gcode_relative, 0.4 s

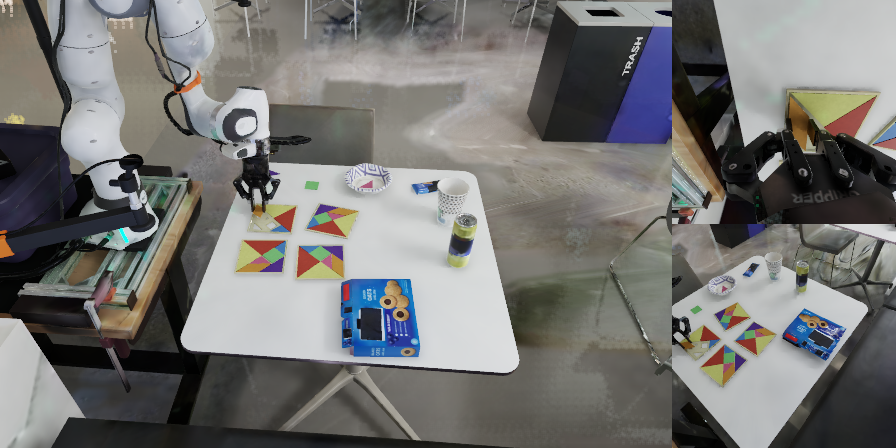R 332 113 28, 0 -25 -97, 100 1 0, 28. Camera 650 -979 920, -6 76 -65, 100 8 0

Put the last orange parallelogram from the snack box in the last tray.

G91 G1 X0.0 Y0.0 Z0.0 A0.0 B0.0 C0.0 S25.9
